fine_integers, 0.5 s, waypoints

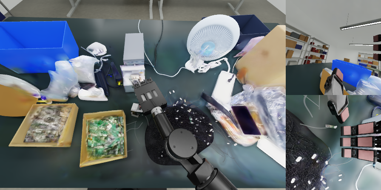R 529 -85 39, 22 83 -52, 85 -42 -32, 21, tips -21 93 159, -34 109 139, -38 131 117, -37 154 95. L 353 487 260, 80 2 -60, -60 2 -80, 122, tips -34 -91 164, 69 -223 214, 66 -250 189, 61 -267 155. Camera 278 -90 586, 49 -2 -87, 0 -100 2
52944,-8476,3929,-19978,-10018,-8319,2119,-2063,9327,15891,-3365,10892,13889,-3808,13069,11680,-3668,15359,9503,35323,48727,26001,-16431,16626,-8010,12200,-3441,-9103,16395,6945,-22312,21418,6574,-25018,18860,6086,-26666,15507

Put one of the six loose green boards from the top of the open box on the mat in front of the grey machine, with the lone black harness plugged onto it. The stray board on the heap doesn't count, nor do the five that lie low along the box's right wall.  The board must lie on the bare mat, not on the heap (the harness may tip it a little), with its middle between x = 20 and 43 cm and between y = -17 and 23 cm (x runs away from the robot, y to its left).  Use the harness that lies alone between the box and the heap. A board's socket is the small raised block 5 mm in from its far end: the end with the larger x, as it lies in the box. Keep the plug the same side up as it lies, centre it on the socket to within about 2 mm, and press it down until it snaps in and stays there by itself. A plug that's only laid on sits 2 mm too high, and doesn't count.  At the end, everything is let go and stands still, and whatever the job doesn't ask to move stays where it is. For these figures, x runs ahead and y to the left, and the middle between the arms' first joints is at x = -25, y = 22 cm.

52944,-8476,8329,-19859,-9825,-8303,2049,-1971,9386,15796,-3365,10893,13890,-3808,13069,11680,-3667,15361,9504,35323,48727,26002,-16431,16626,-8010,12200,-3441,-9102,16395,6864,-22291,21411,6561,-25015,18860,6069,-26662,15506
